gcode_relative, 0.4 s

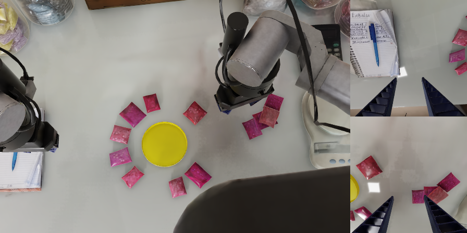R 384 -143 73, 1 1 -100, 23 -97 0, 59. L 330 312 122, 0 0 -100, -11 -99 0, 51. Camera 132 44 919, 28 -4 -96, -13 -99 0

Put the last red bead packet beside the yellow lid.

T1 G91 G1 X-13.7 Y-62.0 Z6.1 A-0.2 B0.4 C33.9 S59.7
T2 G91 G1 X0.0 Y0.0 Z0.0 A0.0 B0.0 C0.0 S50.9
